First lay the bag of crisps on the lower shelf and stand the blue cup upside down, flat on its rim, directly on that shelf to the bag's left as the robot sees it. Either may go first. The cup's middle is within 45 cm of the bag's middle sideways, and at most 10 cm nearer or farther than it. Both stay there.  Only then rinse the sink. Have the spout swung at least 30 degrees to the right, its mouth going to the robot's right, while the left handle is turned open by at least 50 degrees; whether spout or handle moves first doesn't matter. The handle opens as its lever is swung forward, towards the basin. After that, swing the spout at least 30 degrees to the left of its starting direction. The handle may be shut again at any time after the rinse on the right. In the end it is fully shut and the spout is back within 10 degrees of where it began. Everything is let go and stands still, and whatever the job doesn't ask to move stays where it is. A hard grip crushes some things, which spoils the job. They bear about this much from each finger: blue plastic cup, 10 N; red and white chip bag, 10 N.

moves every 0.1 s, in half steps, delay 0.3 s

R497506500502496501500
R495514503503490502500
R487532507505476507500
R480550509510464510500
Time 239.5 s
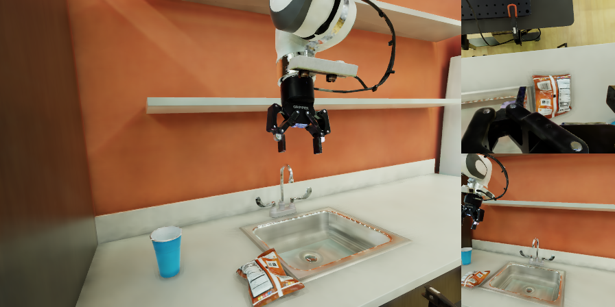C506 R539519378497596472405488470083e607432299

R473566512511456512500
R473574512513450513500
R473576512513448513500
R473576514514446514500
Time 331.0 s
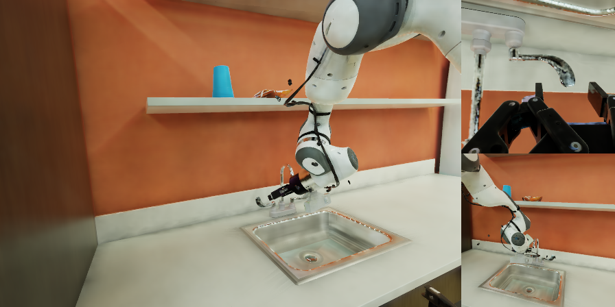C506 R539572475444552564425500434054e568454356

R506492461503496502509
R506490467
R507490469
R507490472
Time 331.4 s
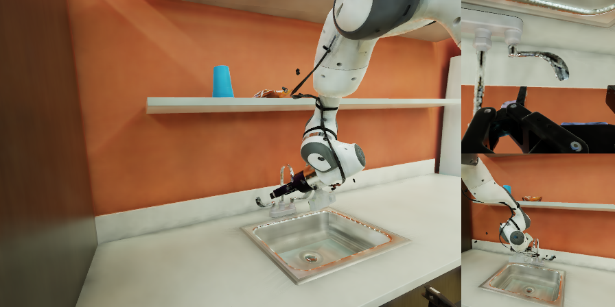C506 R541570471444552564425500434082e571450353

R507492478
R506496487
R504498495
hold
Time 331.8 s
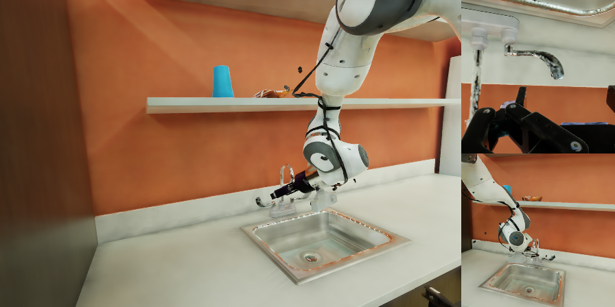C506 R541569468442551564426500433083e572449352

R499504504
R498504506
R498504506
R501504506
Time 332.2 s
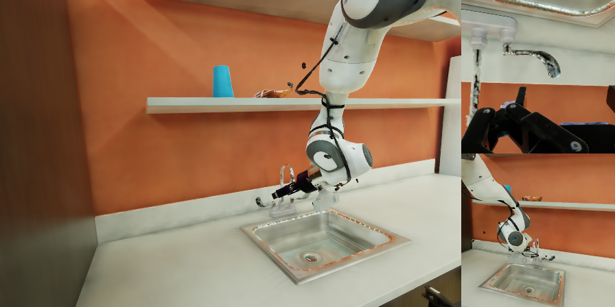C506 R542568466442550564426500433083e573447350

R501504506
R501506506
R501506506
R501506506
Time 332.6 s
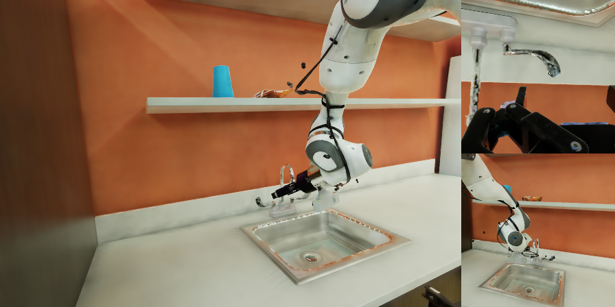C506 R542568466442550564426500433083e573448350

R501506506
R501504506
R499502504
R499500504
R499500504
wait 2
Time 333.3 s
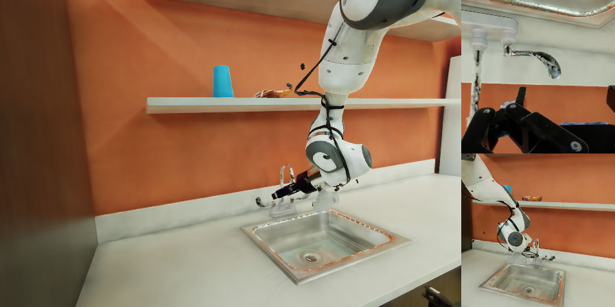C506 R542568467442550564426500433083e573448351

hold
hold
hold
hold
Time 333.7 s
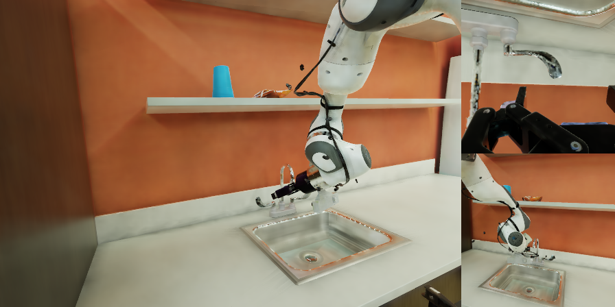C506 R542568467442550564426500433083e573448351

done
